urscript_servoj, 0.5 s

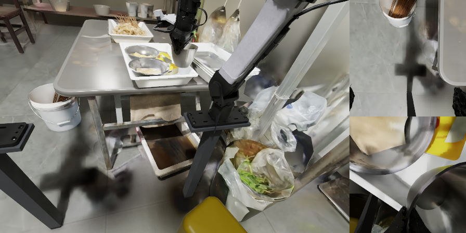R joints 23 73 59 -61 5 -24, 243 -222 146, 27 1 -96, 70 -69 18, 5. L joints 13 77 98 -85 6 10, 271 358 312, 45 0 -90, 2 -100 1, 94. Camera -334 -31 342, 71 -28 -64, -26 -96 13
servoj([0.4046, 1.2788, 1.0317, -1.0636, 0.0911, -0.4263]) # right
rq_move(240) # right
servoj([0.2238, 1.3444, 1.7066, -1.4766, 0.0996, 0.1690]) # left
rq_move(0) # left

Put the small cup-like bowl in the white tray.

servoj([0.4446, 1.2572, 0.9982, -1.0131, 0.1222, -0.3972]) # right
rq_move(255) # right
